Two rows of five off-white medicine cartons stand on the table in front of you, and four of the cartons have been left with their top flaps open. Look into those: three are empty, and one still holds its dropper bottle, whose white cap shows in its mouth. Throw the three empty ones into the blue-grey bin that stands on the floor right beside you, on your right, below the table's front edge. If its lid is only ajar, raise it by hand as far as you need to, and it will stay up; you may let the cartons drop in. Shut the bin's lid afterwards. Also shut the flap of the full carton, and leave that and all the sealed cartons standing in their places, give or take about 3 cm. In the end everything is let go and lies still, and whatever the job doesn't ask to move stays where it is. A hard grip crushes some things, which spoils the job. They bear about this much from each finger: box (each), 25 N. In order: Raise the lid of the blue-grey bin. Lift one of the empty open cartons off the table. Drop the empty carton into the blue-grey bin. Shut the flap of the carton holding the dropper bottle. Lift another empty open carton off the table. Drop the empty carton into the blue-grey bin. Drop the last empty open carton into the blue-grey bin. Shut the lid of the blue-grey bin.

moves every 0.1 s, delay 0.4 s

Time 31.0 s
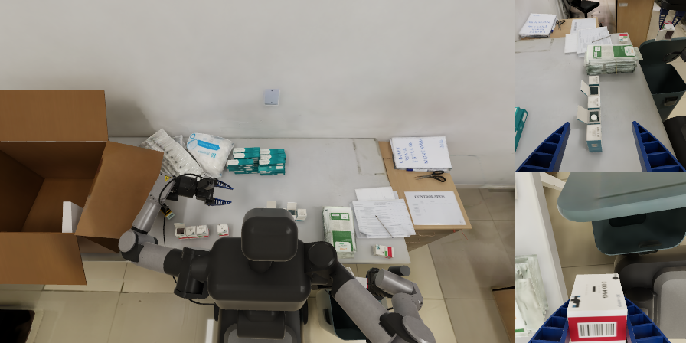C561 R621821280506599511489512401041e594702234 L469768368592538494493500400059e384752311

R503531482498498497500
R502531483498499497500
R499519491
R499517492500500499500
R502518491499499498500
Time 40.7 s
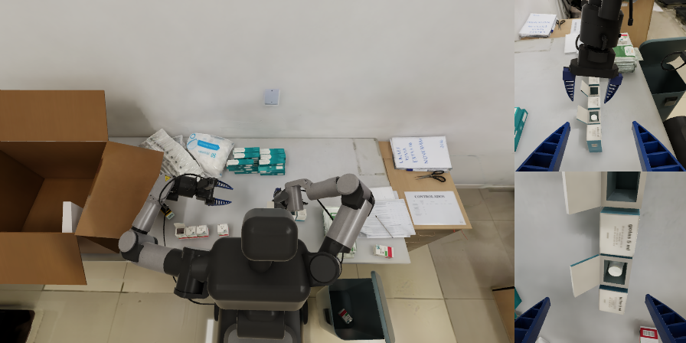C561 R518820376479595522500522402091e583708346 L469768368592538494493500400059e384752311

R499508500e503512501
R499507501
R499507501
R498507500499501500500
R498507500
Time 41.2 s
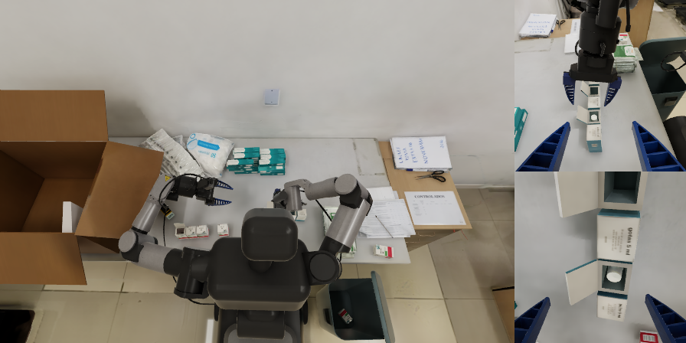C561 R518823376480596520499520402091e582711347 L469768368592538494493500400059e384752311

R498507501
R498507501e502512501
R498507500e503513501
R498507500499500500500
R499507501
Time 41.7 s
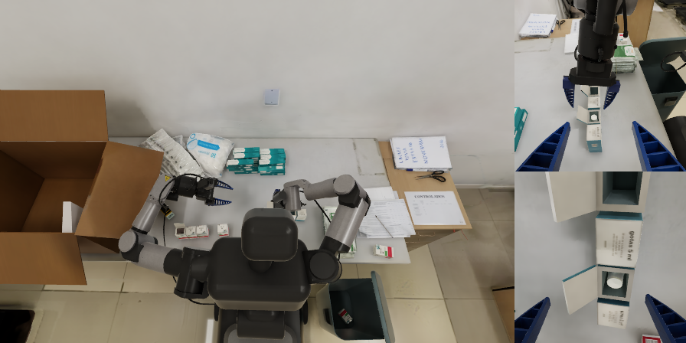C561 R517827377480596520498520402091e582714348 L469768368592538494493500400059e384752311

R498507501
R498505500
R499505500499500501500
R499506500e504511500
R500508500e503513500
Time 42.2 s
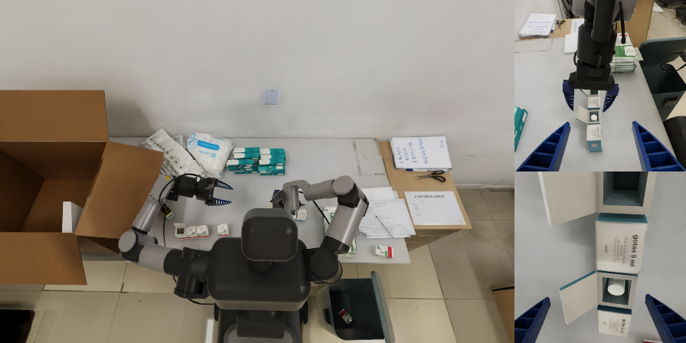C561 R517830377480596519499519402091e582719349 L469768368592538494493500400059e384752311

R499507500
R499507501499500500500
R498507500
R498507501
R499506500
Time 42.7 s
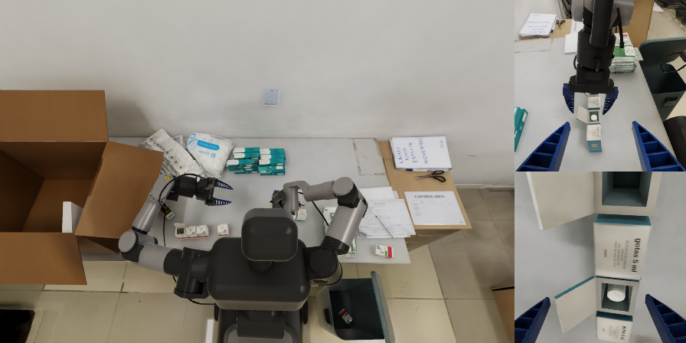C561 R516833378479596518498518402091e582722349 L469768368592538494493500400059e384752311

R500504499499500499494e503510499
R500502498499500499494e505510498
R498500498501501501488
R500500499502500501491
R500500496505500500491
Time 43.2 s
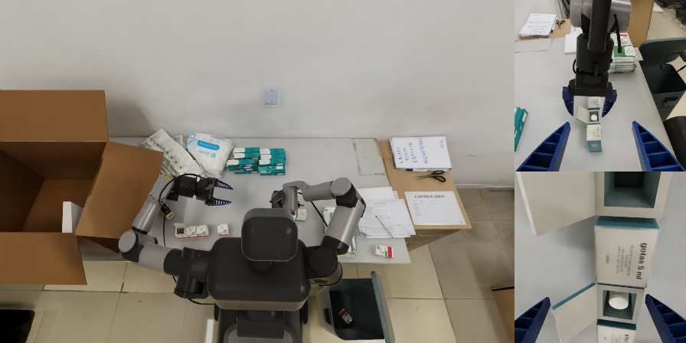C561 R516836378480596517499518402089e582724349 L469768368592538494493500400059e384752311

R500498498508500500500
R500498493509500500493
R500498493510500500494
R500499491511500501489
R500500490511500501492e511524492
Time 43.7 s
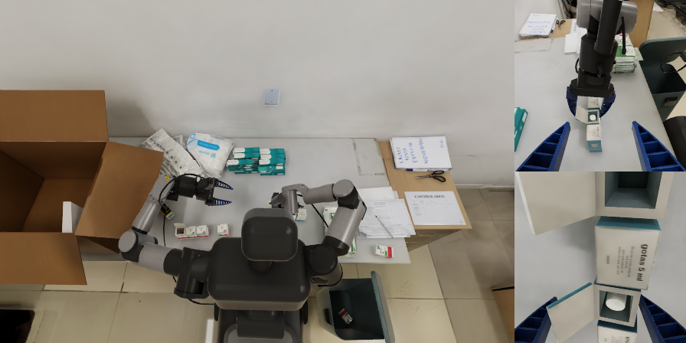C561 R516835378480595524498524403076e584727348 L469768368592538494493500400059e384752311

R500502488509500500488
R500502489508500500490
R499502492504500500494
R500503492504500500490
R501502494508500500491
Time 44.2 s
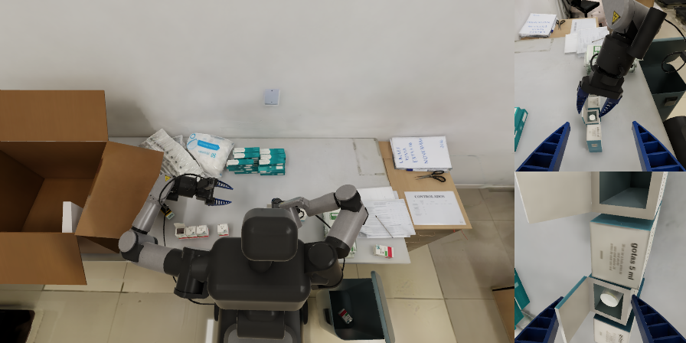C561 R516834376480587545499545411060e587735346 L469768368592538494493500400059e384752311

R501505489506500500488e504523492
R501506489503500500491e504521491
R500504492502500501488
R499504494502500500491
R500504494501501500490
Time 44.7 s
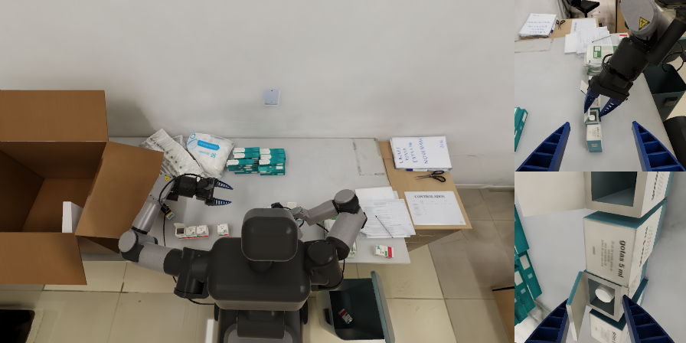C561 R516834374480581555499556417045e588742344 L469768368592538494493500400059e384752311

R500504494500500500494
R501504495499500500493
R500503496499500500495
R500503496499500500494e503507496
R500503496e503507495
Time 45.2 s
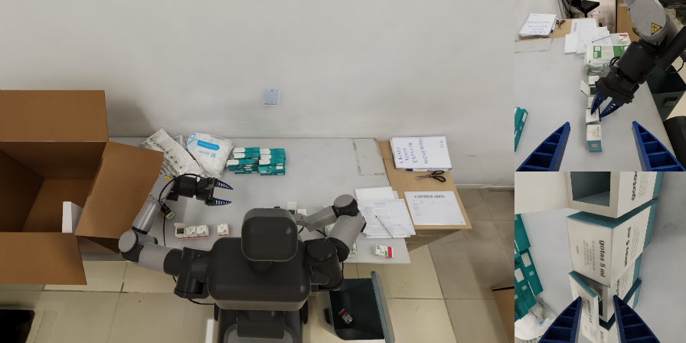C561 R515835371480579558499559419027e589748341 L469768368592538494493500400059e384752311

R501502497500501500495
R501502497
R500503496499500500494
R500504496499500500495
R501501495499500500510
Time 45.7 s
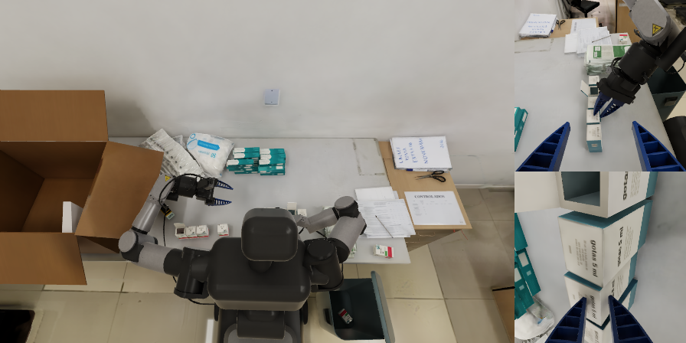C561 R515836371480579558499559420019e590750340 L469768368592538494493500400059e384752311

R500500500500500500510
R500500500500500500507
hold
hold
hold
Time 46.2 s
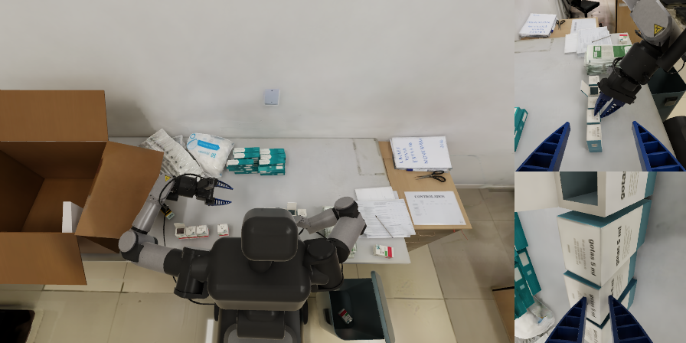C561 R515836370480579558499559419026e590751340 L469768368592538494493500400059e384752311

R500495499
R500490498
R501484501495500500510
R502481503490500500510
R501475510489500500516
R500474510488500500511
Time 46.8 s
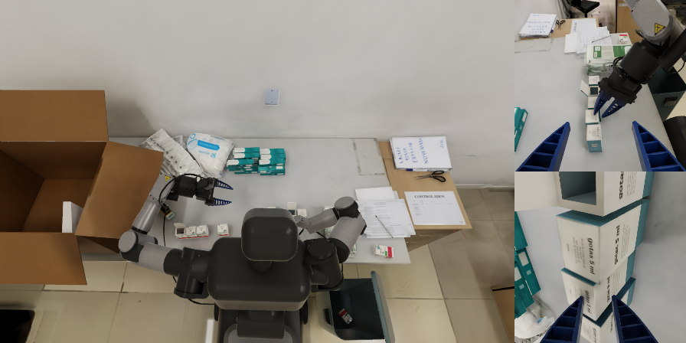C561 R515834369480579558499559419027e590747340 L469768368592538494493500400059e384752311

R500472512488500500517
R501472512488501500512
R501474512489501501515
R501477512490501501509
R501486510496501500505
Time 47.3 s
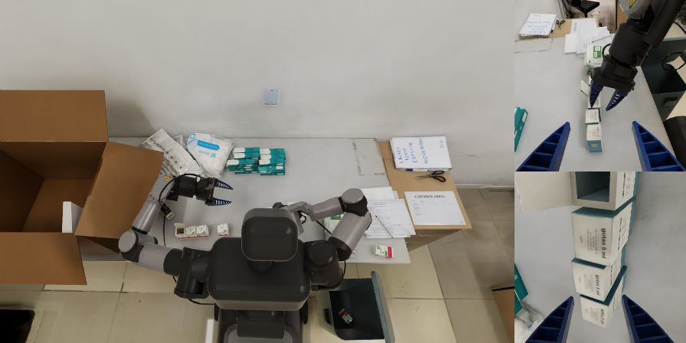C561 R517825369480591536500537407051e592733343 L469768368592538494493500400059e384752311

R499493508
hold
hold
hold
L499504499500500501500e500500501
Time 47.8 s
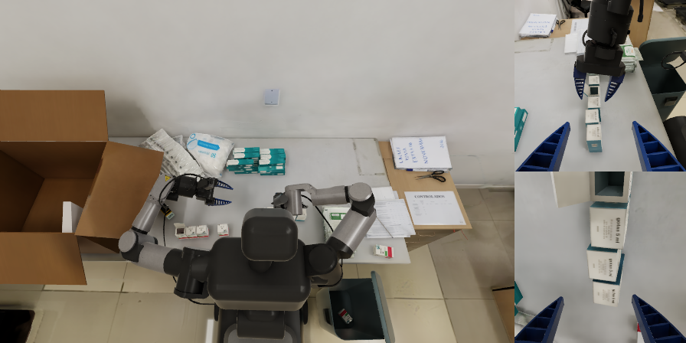C561 R517817372480595524498524403065e593722343 L469768368592538494493500400059e383752311

L496515496498500506500e499498499
L490530492497500513500e497494497
L484543486496500519500e495491494
L476553482494500524500e494489491
L467559478494499527500e493487490
L457560476495499530500e492484488
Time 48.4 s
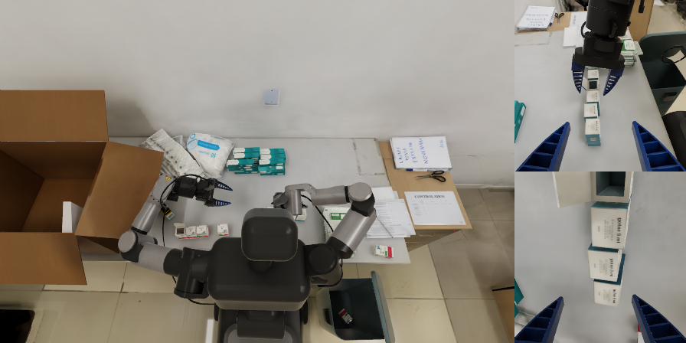C561 R517817372480595524498524403065e593722343 L467774367589546494494498400059e383750310

L449558473495499532500e493482488
L443552473496499533500e493481489
L439544473497499532500e494481489
L438535475499500531500e495480489
L439526477500500529500e496480490
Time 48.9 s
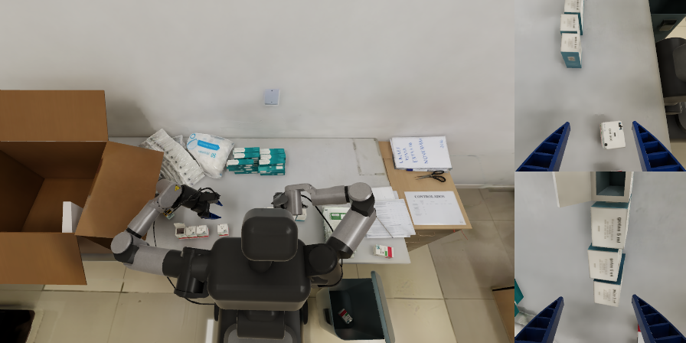C561 R517817372480595524498524403065e593722343 L450800358560579491499490401059e380744306

L443517480501501527500e497481492
L450510484502501524500e498483493
L459505488503502519500e499485494
L467502490503502515500e499487495
L476500493502502511500e500491497
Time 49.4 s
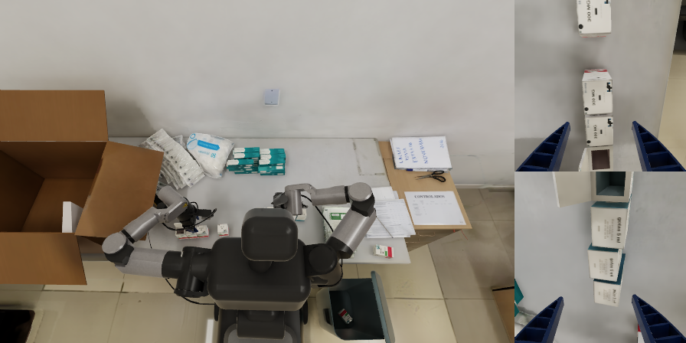C561 R517817372480595524498524403065e593722343 L415819348504600493507493400059e377734301

L487500496501501506500e500495499
L495500498e500498501
L499501498
hold
hold
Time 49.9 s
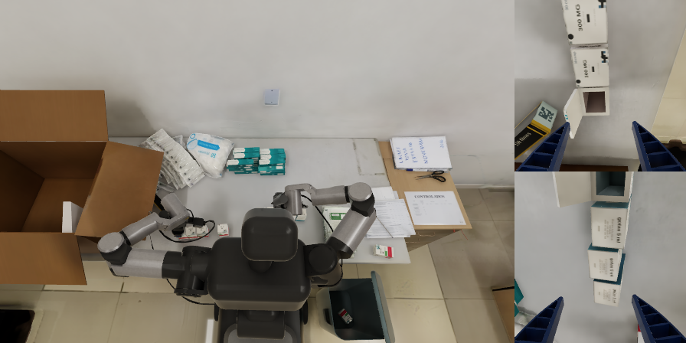C561 R517817372480595524498524403065e593722343 L400820345480598499505500400059e376728298

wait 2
L499506499500500500494
L498511498500500500494
L498514497499500500488
L497514498499500500488
L497514498500499500488e501500504
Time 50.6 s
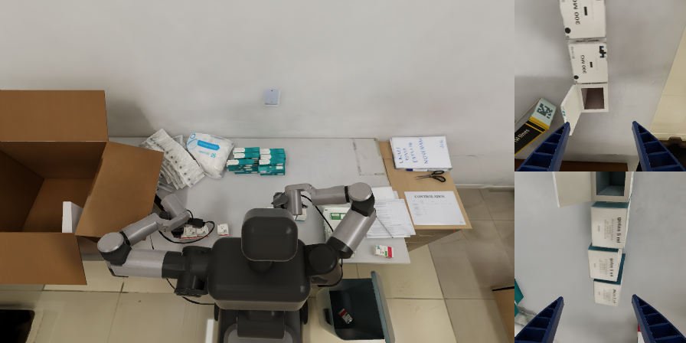C561 R517817372480595524498524403065e593722343 L399821344479598500505501400057e376728298

L498514498500499500488e501497505
L496512499500500501488
L497513500500500500488
L498514500500500499488
L497514498500500500491
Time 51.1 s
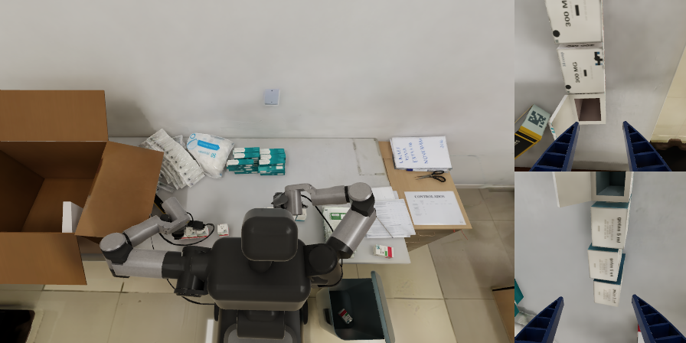C561 R517817372480595524498524403065e593722343 L398828343479598499506500400037e376731298

L497514498
L498515499
L498515499e501505504
L498514499e501504504
L496512501500500500494
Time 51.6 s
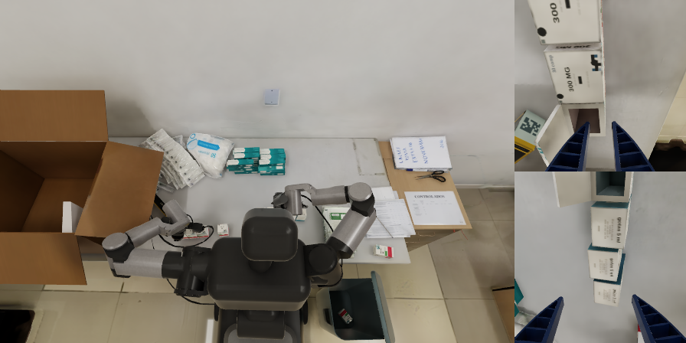C561 R517817372480595524498524403065e593722343 L396834343479598499506501400020e376734299

L498513502500500499494
L499511500500500500490
L499509499500500500491
L499505499500500500494
hold
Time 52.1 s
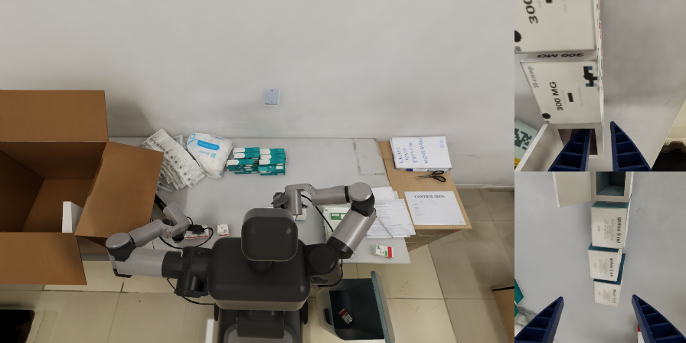C561 R517817372480595524498524403065e593722343 L395841343479598499506500400015e377737299

hold
hold
L500493500500500500506
L500484500
L500469501
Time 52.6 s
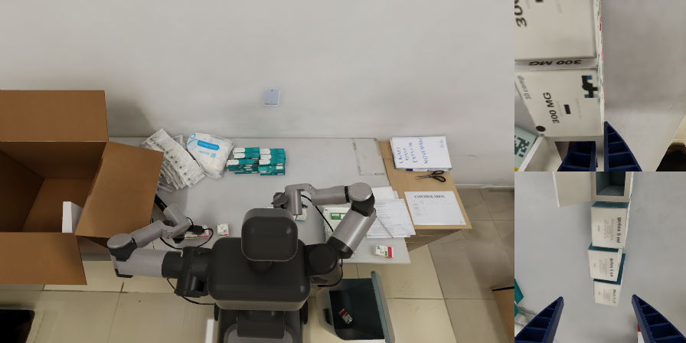C561 R517817372480595524498524403065e593722343 L395843343479598499506500400005e377737299

L499459502
L499453503
L500451504
L500457504
L499464504
L500480503
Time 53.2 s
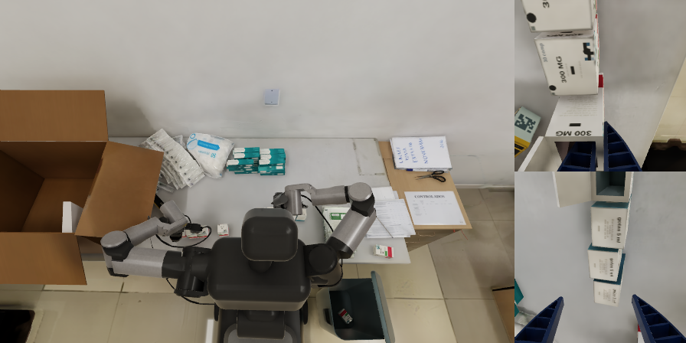C561 R517817372480595524498524403065e593722343 L395828341479598498506499400005e377725299

L500492503
L502499501
L501499502
L501499502
L501499502
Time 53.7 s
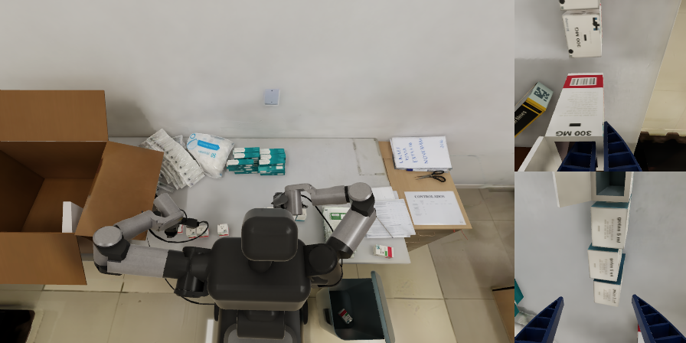C561 R517817372480595524498524403065e593722343 L394814342479598499506500400005e379710298

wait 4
L506500503500499498500e499503501
L523501511501498492500e498510502
L547500522503498484500e497517506
L569494532505498476500e497523510
L587484539506499471500e498527517
L600471541505501468500e502529525
L607458537504505467500e506527532
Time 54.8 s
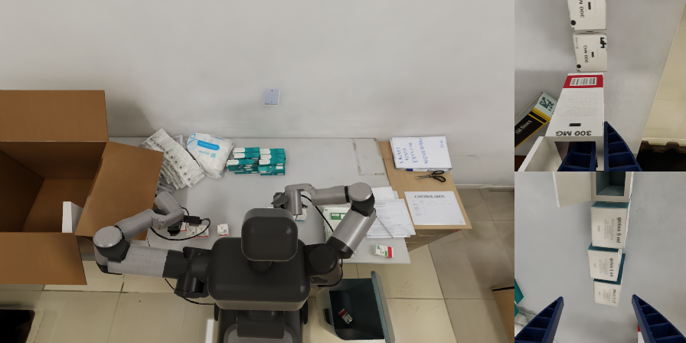C561 R517817372480595524498524403065e593722343 L404814346491600500508501400005e378714301

L604448529503508469500e510522536
L595443518502509472500e513516537
L580445509501509477500e514511533
L560455502500508483500e513506527
L536471500500506490500e509502517
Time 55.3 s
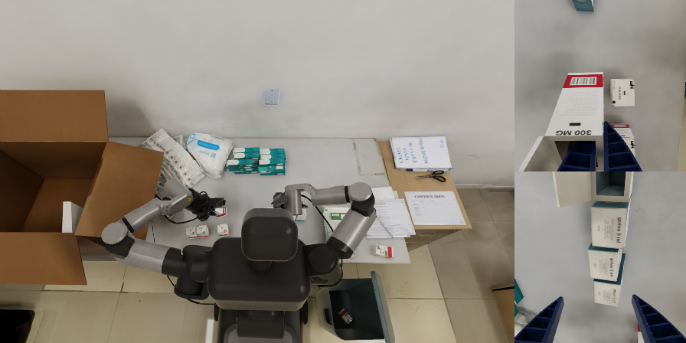C561 R517817372480595524498524403065e593722343 L455798362545589502504500400005e380726311

L514489500500503496500e504500507
L502499500
hold
hold
hold
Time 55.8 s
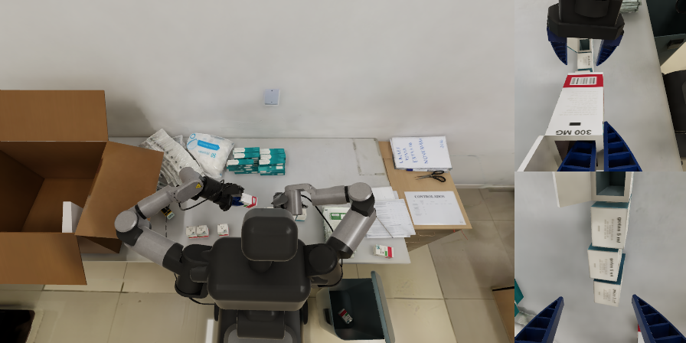C561 R517817372480595524498524403065e593722343 L481779363567574495493500400005e385730323

R497485498498500504500
R494469497495500508500
R492452500495500512500
R491445501495500514500
R487443500495500515500
R484444500494501515500
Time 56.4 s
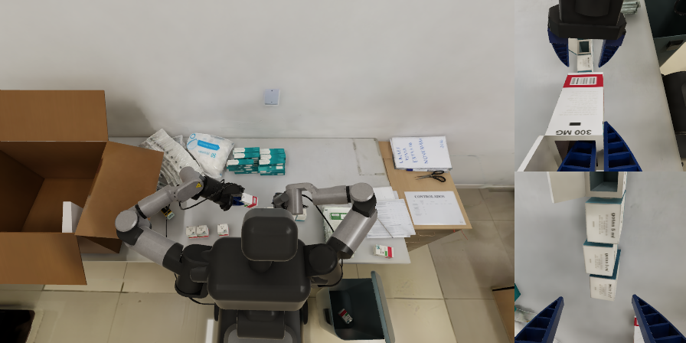C561 R516812370475595520498520402065e595719341 L481779363567574495493500400005e385730323

R477448497494501515500
R471452496494502515500
R472462495495501513500e497487498
R476470496496501510500e495486500
R490486500498501504500
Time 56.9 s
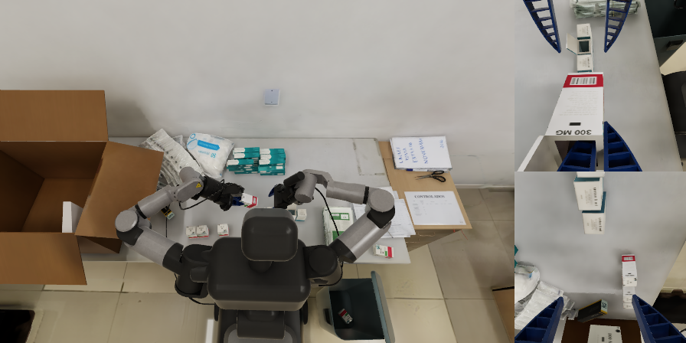C561 R508785367451587508495507400065e602711333 L481779363567574495493500400005e385730323

R497496501
hold
hold
hold
R494509501
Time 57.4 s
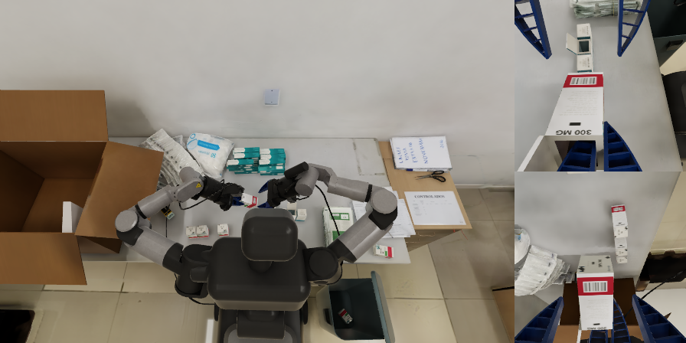C561 R498773366439579504493500400065e601707333 L481779363567574495493500400005e385730323

R487517502
R485520500499500500494
R488518500499500500494
R491515500500500500495
R494510500
R495508499499500500495
R495508500499500500495
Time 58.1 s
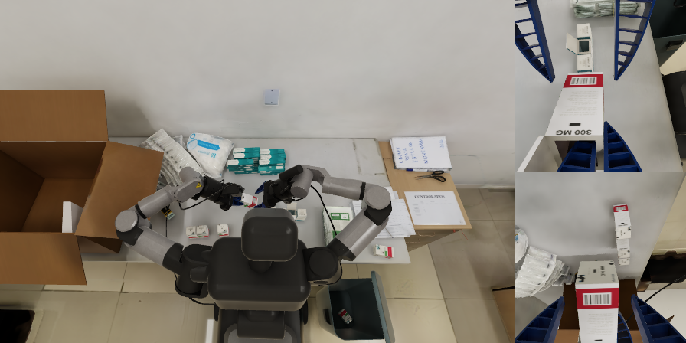C561 R493778366439579504493500400062e598709336 L481779363567574495493500400005e385730323

R496508501
R496507501
R496507501
R496507500
R498505500
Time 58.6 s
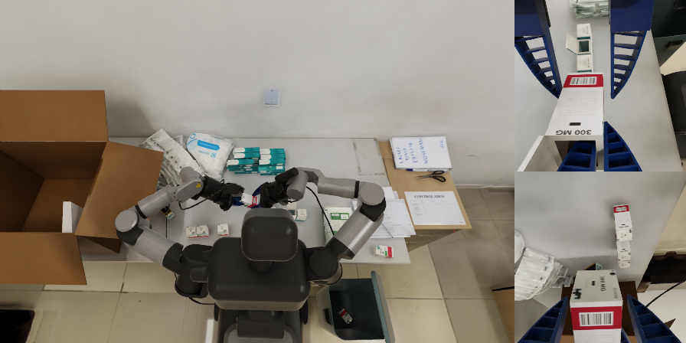C561 R490783366439579504493500400055e595711339 L481779363567574495493500400005e385730323

R499503500500500500494
R499503501500501500494
R500502501500501500488
R500501500500500500488
R500500500500500500492
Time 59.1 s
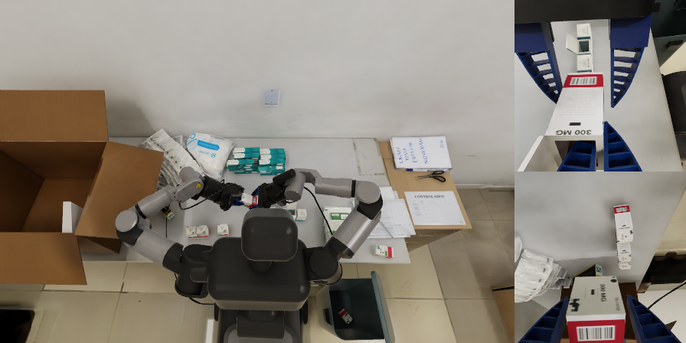C561 R488785366439579504493500400053e594712341 L481779363567574495493500400005e385730323

hold
hold
L499499500500500500514
R500500500500500500506 L499499500500500500513
L488491501500500500509
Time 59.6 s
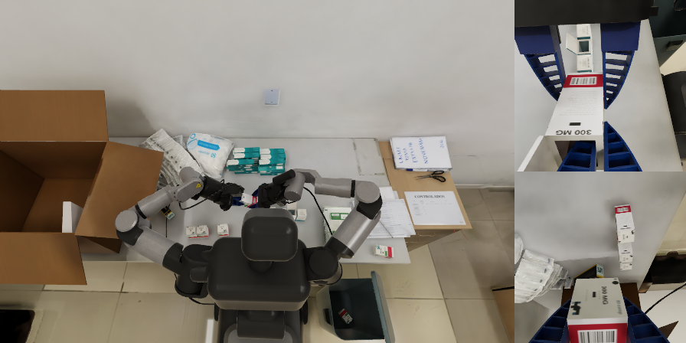C561 R488786367439579504493500400041e594712341 L481779363567574495493500400005e385730323

L477483501
L467473503501499501518
L463468503500499501518
L468470504500499500530
L475475503500499500521
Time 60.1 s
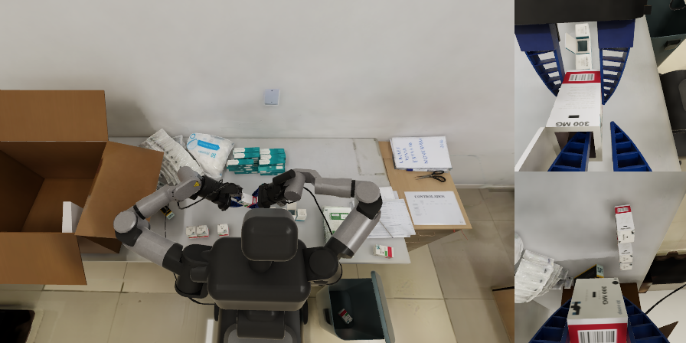C561 R488786367439579504493500400041e594712341 L477776363567574495492500400018e384727321

L487487501501499500512
L496495501
hold
hold
hold
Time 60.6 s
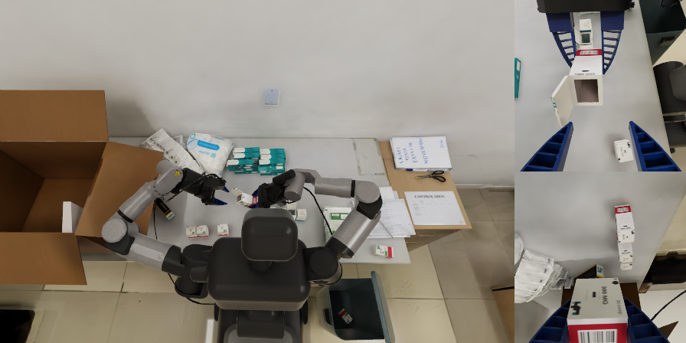C561 R488786367439579504493500400041e594712341 L463763364567575496493500400055e381720314

R515502497500500498500
R530504495500500495500
R535506495500501494500
R534505494501501495500
R536506494501501495500
R537506494500502495500
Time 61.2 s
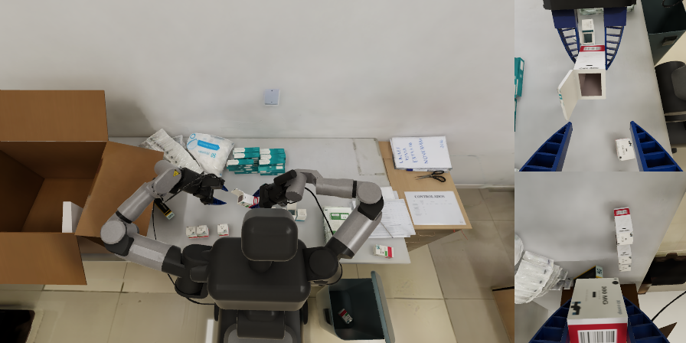C561 R493786366441581504493500400041e596711338 L463763364567574496493500400055e381719313

R537506494500502495500
R538506493500501494500
R537505493500501494500
R536505494500501495500
R537506493500501495500
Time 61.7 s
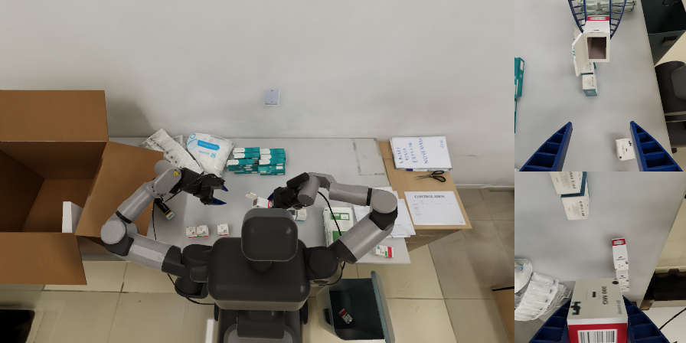C561 R510789362448585506491502400041e606708329 L463763364567574496493501400055e381719313

R537506493500502494500
R537505493500502494500
R537505494500501495500
R537506493500501495500
R537506493500502494500
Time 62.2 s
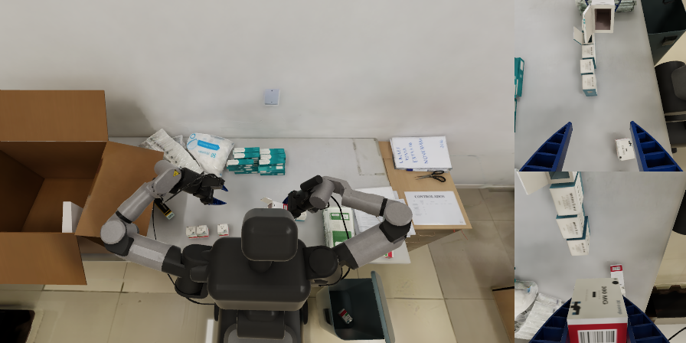C561 R527791359456589507490503401041e612706318 L463763364567574496493500400055e381719313

R538505493500502494500
R537505493500501495500
R537506492500501495500
R537506490500502494500
R536506490500502494500
